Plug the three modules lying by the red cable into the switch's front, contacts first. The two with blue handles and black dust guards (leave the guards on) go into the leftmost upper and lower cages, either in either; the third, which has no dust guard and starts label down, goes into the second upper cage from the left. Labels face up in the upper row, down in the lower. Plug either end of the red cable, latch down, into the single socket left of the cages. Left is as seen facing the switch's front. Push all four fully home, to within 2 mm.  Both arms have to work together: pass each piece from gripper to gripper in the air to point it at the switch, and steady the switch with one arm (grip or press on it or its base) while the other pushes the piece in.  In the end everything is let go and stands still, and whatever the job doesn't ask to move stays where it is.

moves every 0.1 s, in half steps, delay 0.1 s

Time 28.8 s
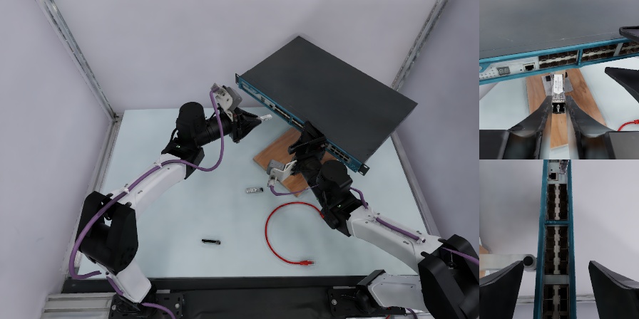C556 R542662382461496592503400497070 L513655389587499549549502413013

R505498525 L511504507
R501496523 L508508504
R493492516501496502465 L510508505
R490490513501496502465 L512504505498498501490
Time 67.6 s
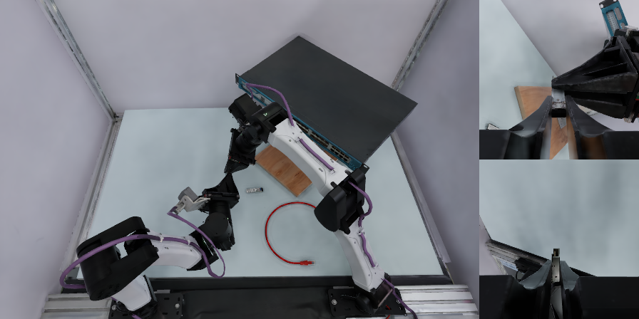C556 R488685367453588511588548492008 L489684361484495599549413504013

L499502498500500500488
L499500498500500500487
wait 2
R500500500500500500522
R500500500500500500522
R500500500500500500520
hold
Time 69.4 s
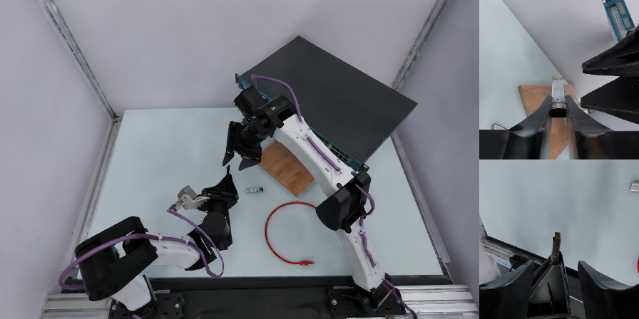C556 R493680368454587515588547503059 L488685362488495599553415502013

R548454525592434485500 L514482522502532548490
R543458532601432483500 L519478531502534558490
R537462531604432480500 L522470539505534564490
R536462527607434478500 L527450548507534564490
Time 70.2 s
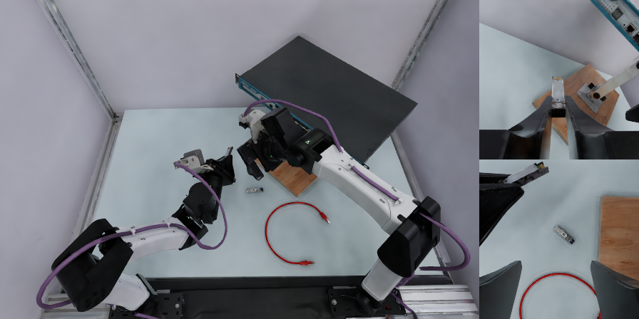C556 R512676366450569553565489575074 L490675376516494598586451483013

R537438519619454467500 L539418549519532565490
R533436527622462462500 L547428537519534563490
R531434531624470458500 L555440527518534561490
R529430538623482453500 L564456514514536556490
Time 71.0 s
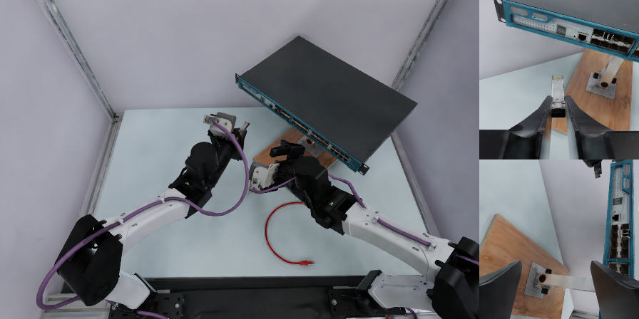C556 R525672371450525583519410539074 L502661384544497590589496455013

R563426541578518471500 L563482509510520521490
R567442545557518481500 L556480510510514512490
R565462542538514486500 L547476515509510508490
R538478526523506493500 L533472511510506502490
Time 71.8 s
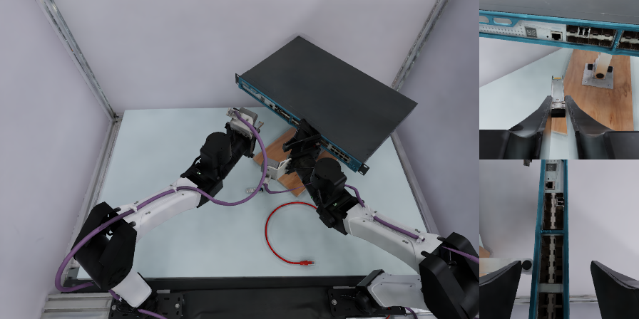C556 R538660381463497593503400498074 L511664387553503585585507447013

R492514494 L514464501510504497490
R493512495 L513468500509502498490
R495504497 L508478501506502498490
R496498498 L504488502
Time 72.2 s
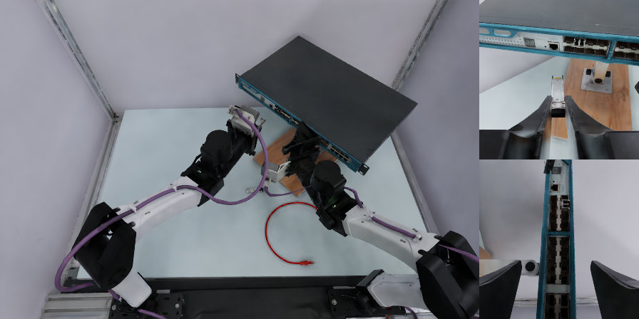C556 R538662381461497592503400498074 L513660387554501584584508446013

L501496502
hold
hold
R499504498 L497494500
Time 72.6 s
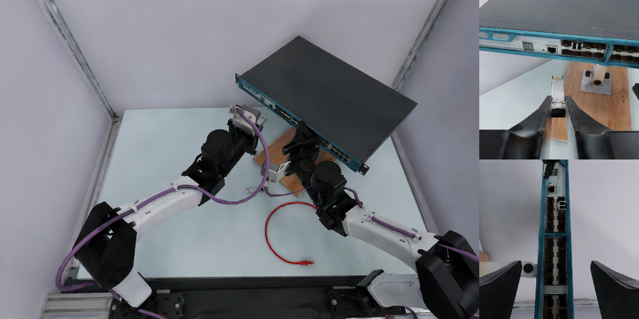C556 R537662381460495592504400497074 L513660387554500584584508446013

R499504498 L497496500
hold
hold
hold
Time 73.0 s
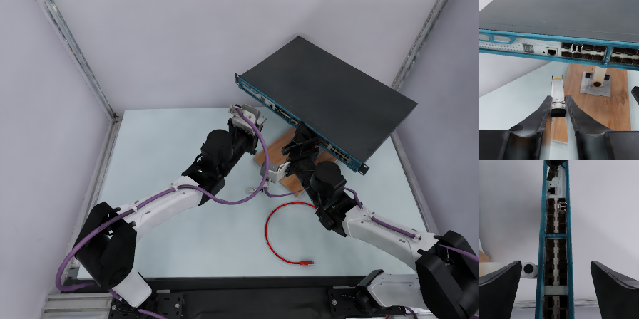C556 R537662380460496592504400497074 L513659387554499584584508446013

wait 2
R512502511497500500495 L505502506
R520502520497500500495 L510502512
R521502519 L510502512
R524500522 L513500515
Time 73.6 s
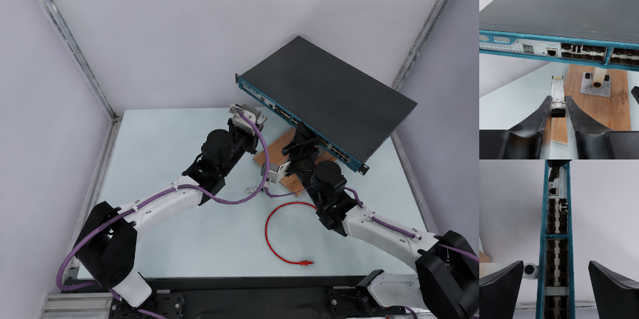C556 R539662382460496592503400498070 L514659388554499584584508446013

R518498521 L512498514501500502490
R515496521 L513496515
R514494520 L512498514
R510490515503500503465 L513500515
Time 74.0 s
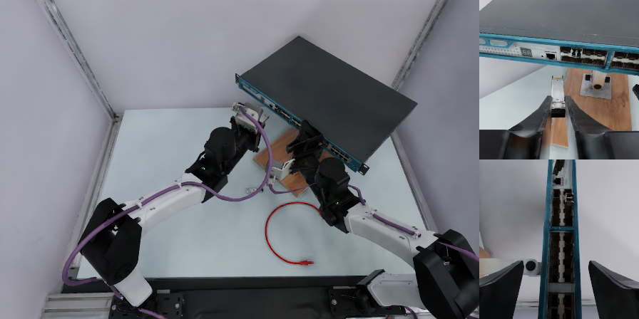C556 R541664384460498592502400499070 L515659390554499584584508446013

R506486510503500503465 L514498517
R504484507503500503474 L516496518500502503490
R505498509498500501493 L512496514
R504498507498500501493 L506500508
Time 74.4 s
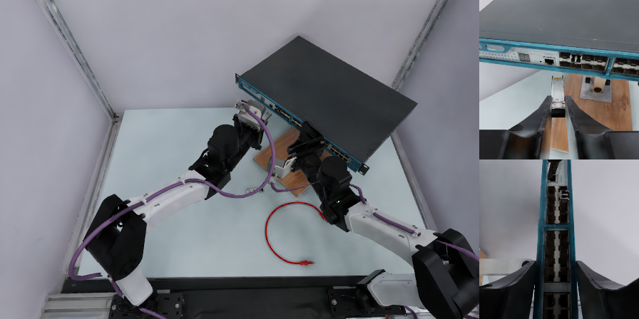C556 R541662384460495592503400496042 L517659392554498584584508446013

R504498507498500501493 L504506505
R504498507 L503510503
R504498507 L503510503
R501498507 L503510503
R501498507 L503510503
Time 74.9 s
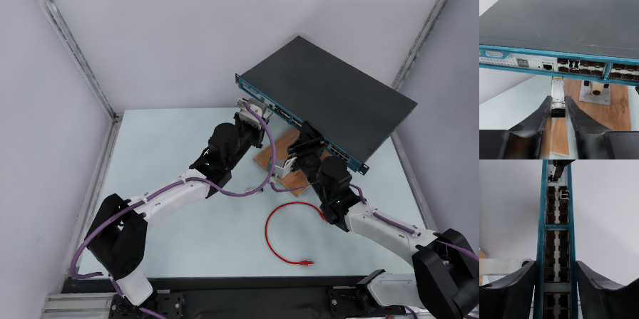C556 R541662384460495592503400496042 L518658392555498583583508445013

R502498506 L501512502
R502498506 L500508500
R504498507 L500506500
R502498506
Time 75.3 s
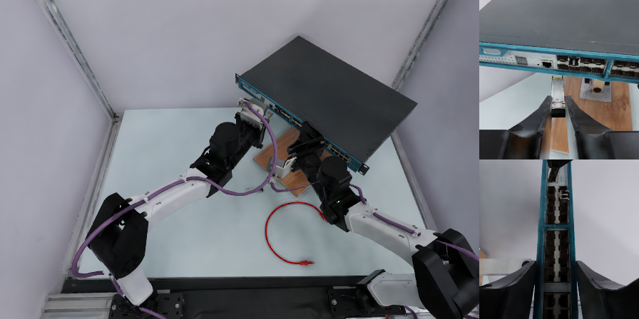C556 R541662384460495592503400496042 L518659392555500583583509445013

R502498506
R502498506
R502498506
R501498507 L500498503
R502498506 L503498503
R504498507 L504498505
R502498506 L504498505
R502498506 L503498503
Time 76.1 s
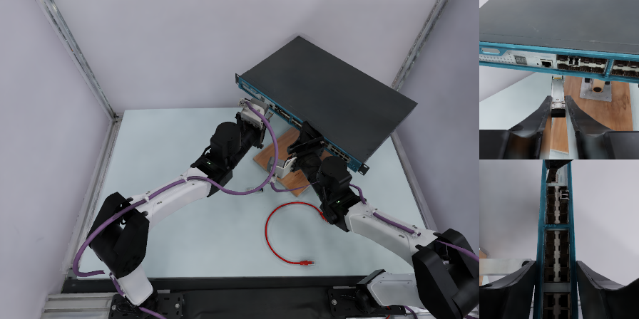C556 R541662384460495592503400496042 L518660393555500583583509445013

R502498506
R502498506
R502498506 L500496500
R502498506 L498496501
R502498506
R501498507
R502498506
R502498506
R502498506
R502498506
R502498506
R502498506
R502498506 L505498503
R501498507 L508498506
R501498507 L511498509
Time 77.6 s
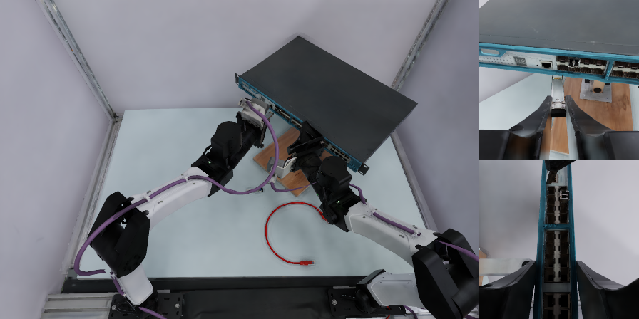C556 R541662384460495592503400496042 L519659393555500583583509445013

R502498506 L512500511
R502498506 L512502511
R502498506 L512504511
R502498506 L507506505
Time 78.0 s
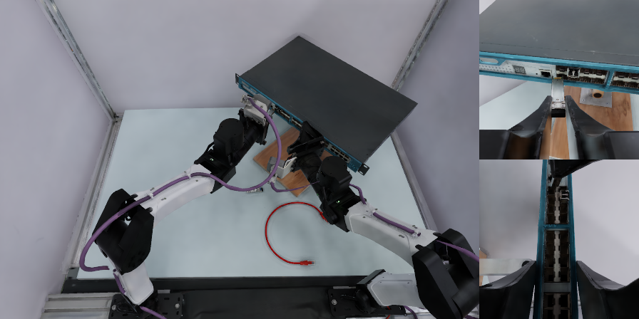C556 R541662384460495592503400496042 L521658395555499583583509445013

R502498506 L504508502
R502498506 L508502501500500500490
R502498506 L510496499502502499490
R502498506 L517492496503506497490
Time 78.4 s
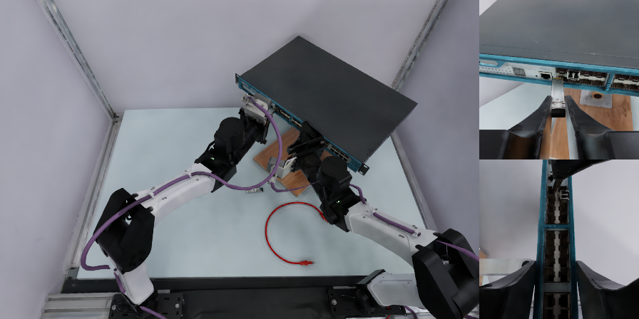C556 R541662384460495592503400496042 L521658395555499583583509445013

R502498506 L523488491505512496490
R502498506 L522490492508516494490
R502498506 L519492492511520491490
R502498506 L518494493515526487490
R501498507 L516496491520530483490
R502498506 L518498490523534481490
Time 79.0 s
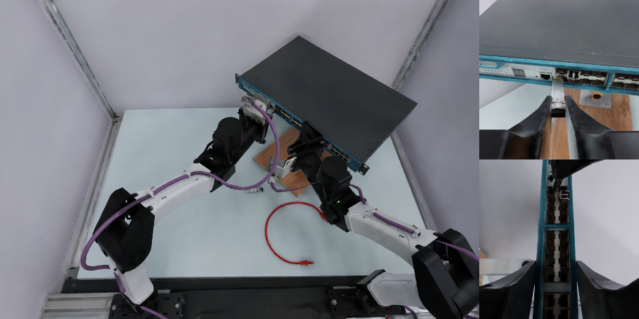C556 R541662384460495592503400496042 L520658396559496581581509442013

R504498507 L518498490526536478490
R502498506 L517498489525536476490
R501498507 L517498489525536476490
R504498507 L517498489522532479490
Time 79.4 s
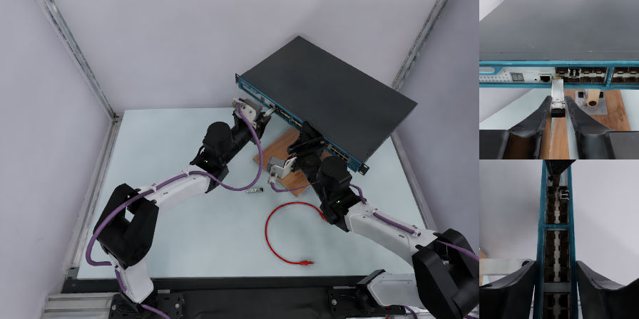C556 R541662384460495592503400496042 L519659396567486573574510434013

R502498506 L515496490520526480490
R502498506 L515498493513516484490
R502498506 L516502494507508489490
R502498506 L516504497501502492490
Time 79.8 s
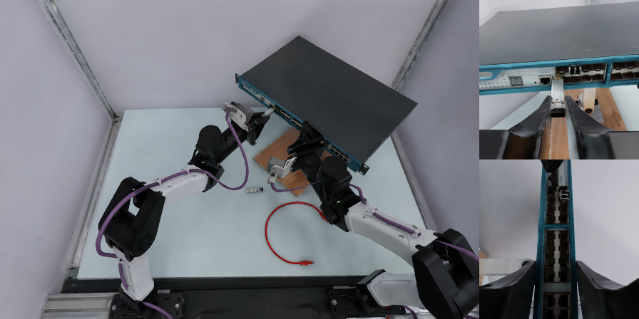C556 R541662384460495592503400496042 L519660397573477564568510427013

R502498506 L514508501499500493490
R502498506 L514508501499500493490
R502498506 L513508500499500493490
R502498506 L513508500498498494490
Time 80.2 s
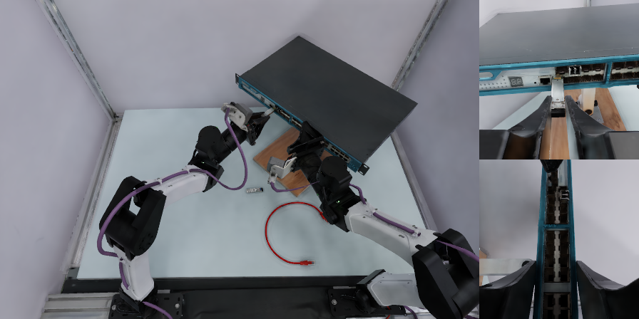C556 R541662384460495592503400496042 L519660397573477564567510427013

R504498507 L514508498498498494490
R501498507 L513508500498498494490
R502498506 L513508500498498494490
R502498506 L514508498498498494490
R502498506 L514508498498498494490
R501498507 L513508500498498494490
R502498506 L513508500498498494490
R502498506 L514508498498498494490
R502498506 L514508498498498494490
R502498506 L513508500498498494490
R502498506 L506506495
R502498506 L497504490500500497490
R502498506 L487502485
R502498506 L482500481500500500490
R502498506 L479502481
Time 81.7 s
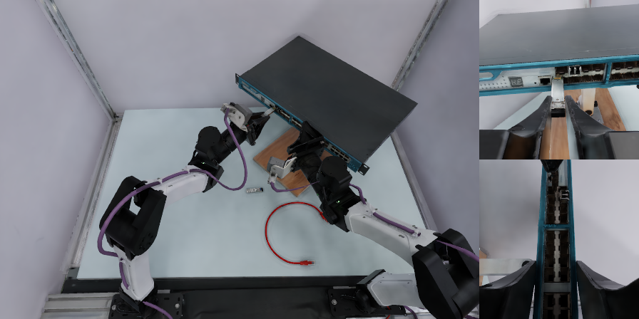C556 R541662384460495592503400496042 L519661397573476564567510427013

R501498507 L482496479493490504490
R502498506 L486484475488480508490
R501498507 L486480475482470513490
R502498506 L488488473477464517490
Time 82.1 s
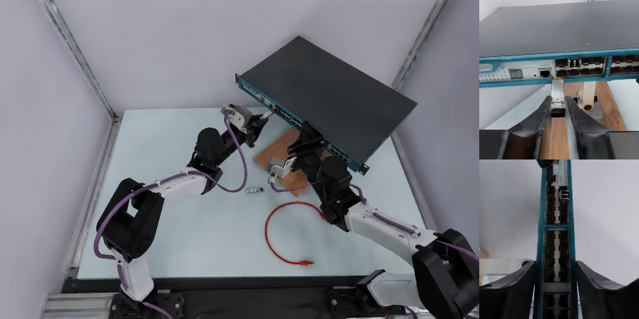C556 R541662384460495592503400496042 L518660395572479567569509429013

R504498507 L486502480473460520490
R502498506 L481508490471456522490
R502498506 L475508498477464517490
R502498506 L473504499486474512490
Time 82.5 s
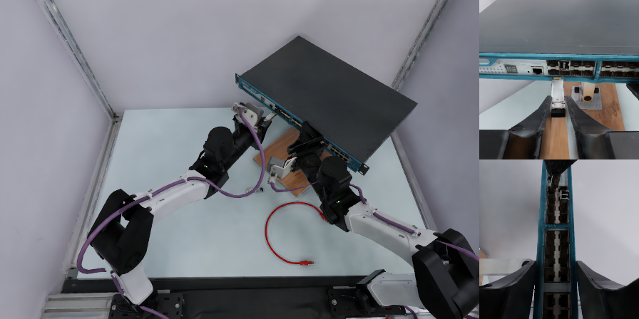C556 R541662384460495592503400496042 L520659392563492577578508438013

R502498506 L470502499492482506490
R501498507 L477494498495488504490
R502498506 L481486496498492501490
R502498506 L485482494500494500490
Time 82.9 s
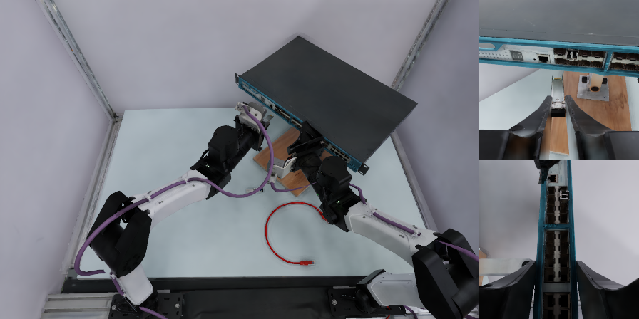C556 R541662384460495592503400496042 L518663392557499582582508443013

R502498506 L488478495
R502498506 L490480495
R502498506 L497492497
R502498506
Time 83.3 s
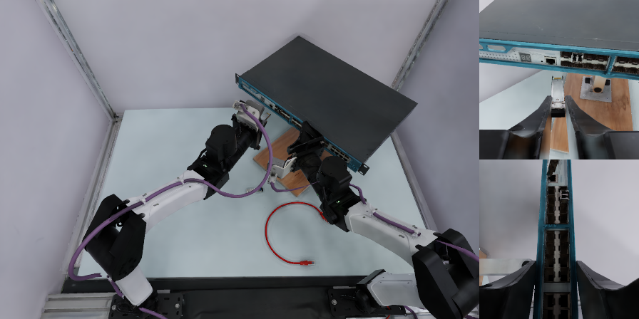C556 R541662384460495592503400496042 L516659391555498583583508445013

R502498506 L503508500
R502498506 L503508500
R501498507 L503506500
R502498506 L503506500
R502498506 L503506500
R502498506 L503506500
R502498506 L503506500
R502498506 L503506500
R502498506 L503506500
R502498506 L507506505
R502498506 L511506507500500503490
R504498507 L516504510
R502498506 L520504512
R502498506 L516508510
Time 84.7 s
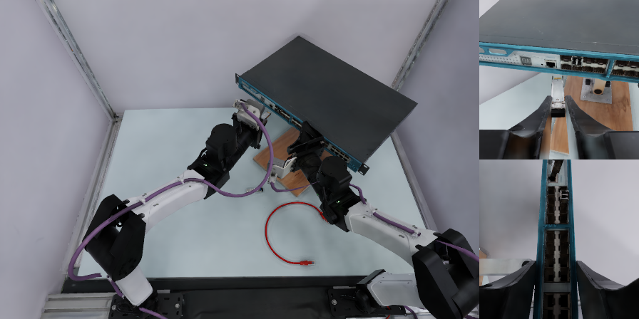C556 R541662384460495592503400496042 L517658392555497583583509445013

R502498506 L511510507
R502498506 L505512506
R502498506 L505508506
R502498506 L505508506
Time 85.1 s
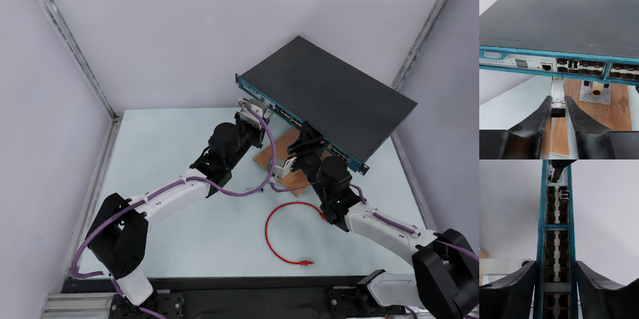C556 R541662384460495592503400496042 L518658392556498583583509445013

R502498506 L505508506
R502498506 L502508506
R501498507 L501506504
R502498506
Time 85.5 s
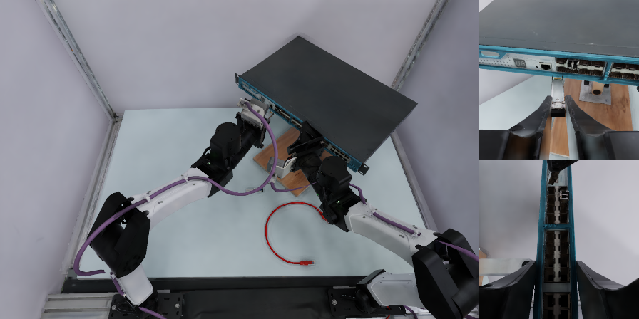C556 R541662384460495592503400496042 L519659393556499583583509445013

R504498507
R502498506
R502498506
R502498506
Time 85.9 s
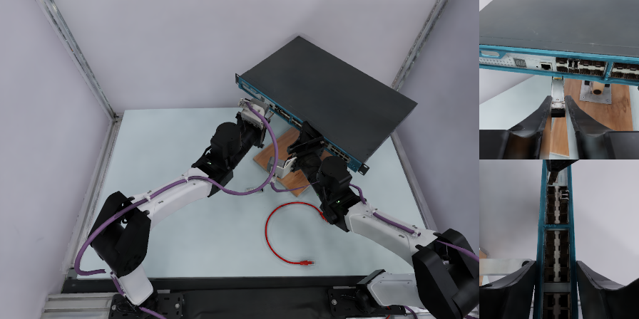C556 R541662384460495592503400496042 L519659393555499583583509445013

R502498506
R502498506 L503500503
R502498506 L507500505
R502498506 L511500509
R502498506 L512502511
R502498506 L513502510
R501498507 L512504508498498501490
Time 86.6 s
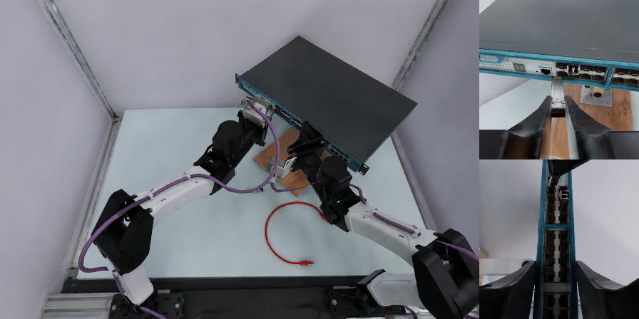C556 R541662384460495592503400496042 L520659395555498583583509445013

R502498506 L510504505
R502498506 L506504500
R502498506 L506496498502502499490
R502498506 L509490495504506499490
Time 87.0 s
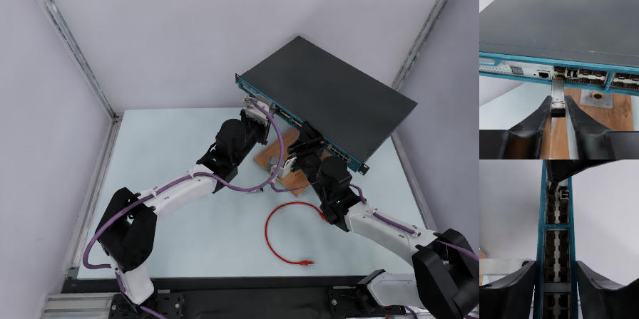C556 R541662384460495592503400496042 L521659396555499584583509446013

R502498506 L515486493506510498490
R501498507 L519482489506514498490
R502498506 L518482490508518494490
R504498507 L514484491512520490490
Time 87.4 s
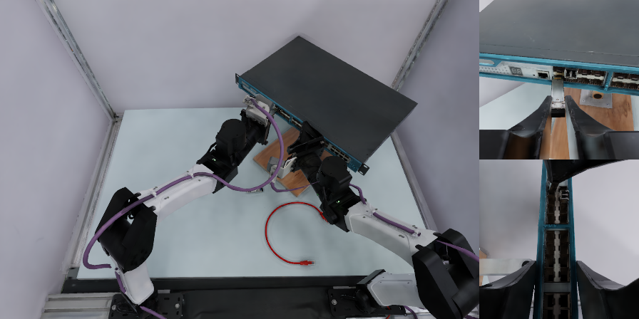C556 R541662384460495592503400496042 L522659395556499583583510445013

R502498506 L508486494517524486490
R502498506 L509488489521530482490
R501498507 L508490488524534479490
R502498506 L507490489526534478490
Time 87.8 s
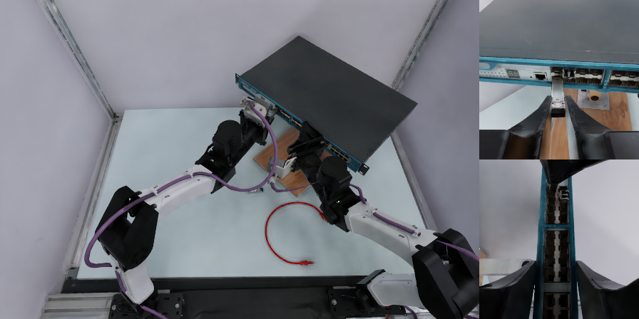C556 R541662384460495592503400496042 L522660396561494579579510440013

R502498506 L507490489526536478490
R502498506 L507490489526534478490
R502498506 L507490486524532479490
R502498506 L507490486524530482490
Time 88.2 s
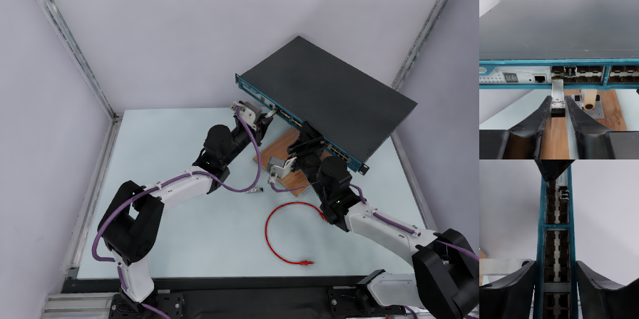C556 R541662384460495592503400496042 L521661397569482570572508431013

R502498506 L505492488517520486490
R502498506 L504494489511512491490
R502498506 L501496492506506495490
R502498506 L496500498502502496490
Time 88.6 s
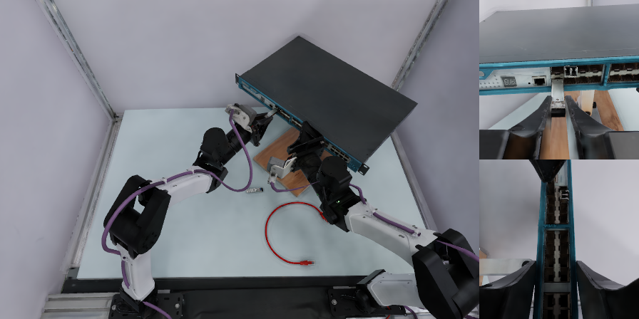C556 R541662384460495592503400496042 L521661397572476566569509428013

R502498506 L495500497
R501498507 L496500495
R502498506 L496500495
R502498506 L496500495
R502498506 L496500495
R502498506 L498500494
R501498507 L499500493
R502498506 L500500494
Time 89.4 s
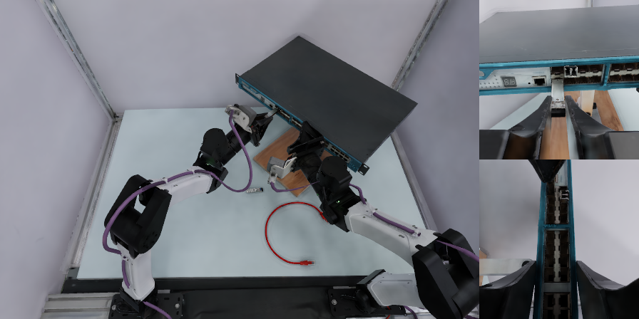C556 R541662384460495592503400496042 L521661397572475565569509428013

R502498506 L500500494
R502498506 L502500496
R502498506 L502498496
R502498506 L503498497
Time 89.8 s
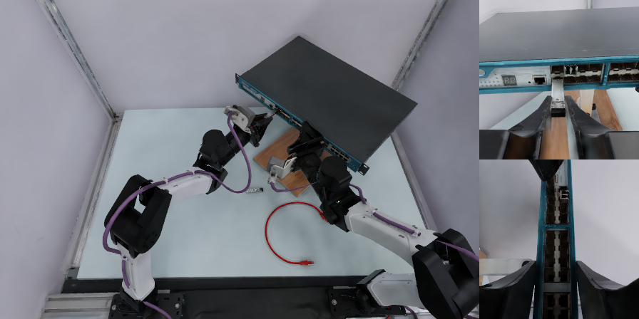C556 R541662384460495592503400496042 L521661397571474565569508428013

R502498506
R501498507 L508500504503500497490
R502498506 L511500509503500495490
R502498506 L512500514505498493490
R502498506 L513498518503498495490
R502498506 L515496521
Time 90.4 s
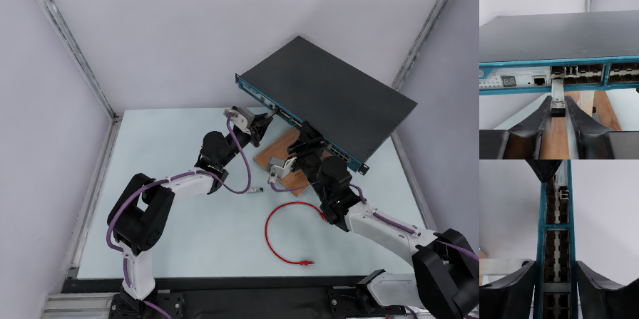C556 R541662384460495592503400496042 L521662397571471564569508428013

R502498506 L517496523
R502498506 L515496521
R502498506 L511498517
R502498506 L509498514498494501490
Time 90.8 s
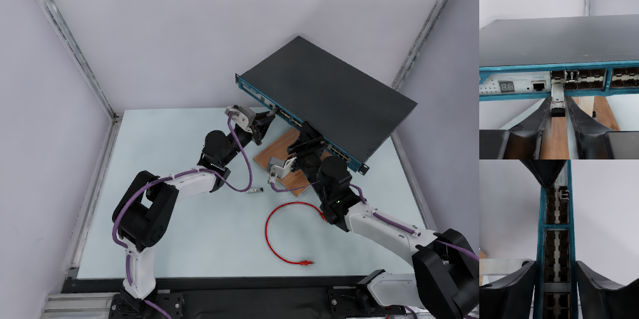C556 R541662384460495592503400496042 L523661399571469563568507427013

R502498506 L508498512498494501490
R502498506 L508498512497494503490
R502498506 L508498512497494503490
R502498506 L506498510
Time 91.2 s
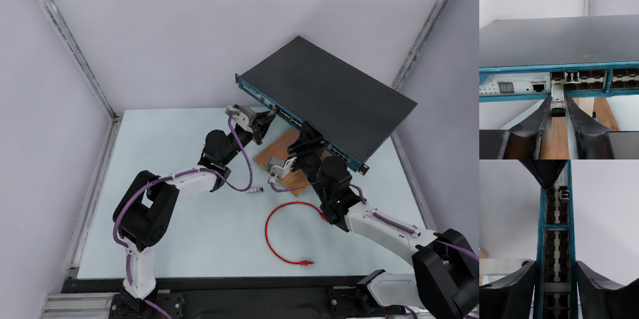C556 R541662384460495592503400496042 L524661400571470563568507427013

R504498507 L502500506
R502498506
R501498507
R501498507
